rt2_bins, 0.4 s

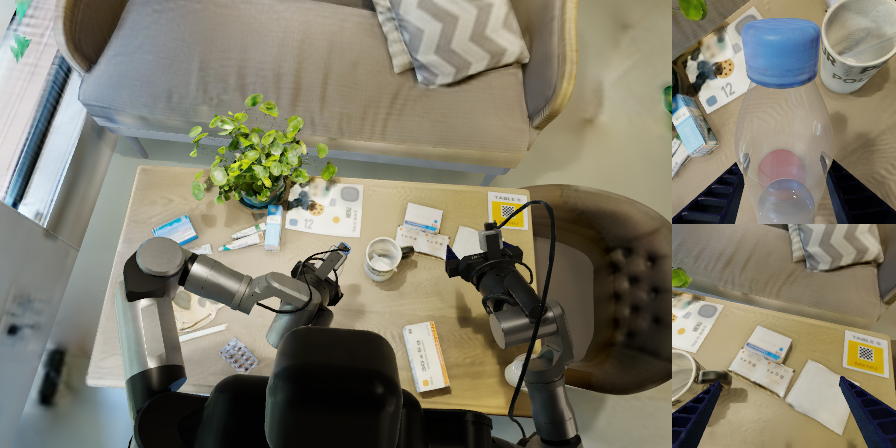R 436 -319 252, 78 21 -59, 28 -96 2, 103. L 360 15 172, 56 -18 -81, -53 -83 -18, 63. Camera 56 -25 1334, 35 2 -94, 7 -100 1

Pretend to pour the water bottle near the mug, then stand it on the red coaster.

0 128 128 128 128 128 128 0 128 145 128 89 86 139 197
